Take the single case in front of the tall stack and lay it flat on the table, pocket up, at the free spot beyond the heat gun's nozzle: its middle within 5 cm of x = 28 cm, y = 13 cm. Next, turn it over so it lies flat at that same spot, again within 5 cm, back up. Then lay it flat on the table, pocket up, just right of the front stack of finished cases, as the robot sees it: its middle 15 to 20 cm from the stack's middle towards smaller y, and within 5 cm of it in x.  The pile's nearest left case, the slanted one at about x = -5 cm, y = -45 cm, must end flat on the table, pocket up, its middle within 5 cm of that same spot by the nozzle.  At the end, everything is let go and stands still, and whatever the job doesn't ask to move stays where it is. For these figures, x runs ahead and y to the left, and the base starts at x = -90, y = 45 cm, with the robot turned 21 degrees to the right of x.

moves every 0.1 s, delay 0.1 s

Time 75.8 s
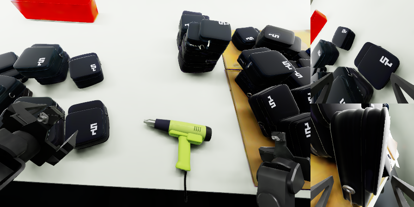C561 R620621271582532547550419468099e586593173 L440586284504564577567555450095e394575185

R515501505
R515501505
R515502505
R510501503500500499460
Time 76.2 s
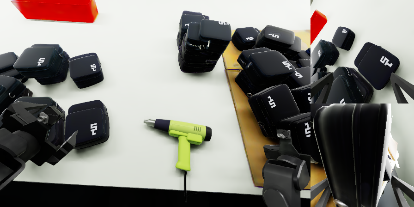C561 R625621273582532547550419468099e589593175 L440586284504564577567555450095e394575185

R505500501500500499460
R501500500500500500460
R501500500500500500469
R501500500500500500471
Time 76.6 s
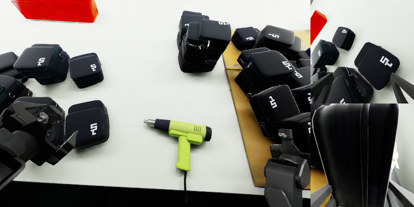C561 R626622274582531548549419468071e590593176 L440586284504564577567555450095e394575185

R501500500500500500472
R501500500500500500472
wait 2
R499490498
R497480497
R494470497
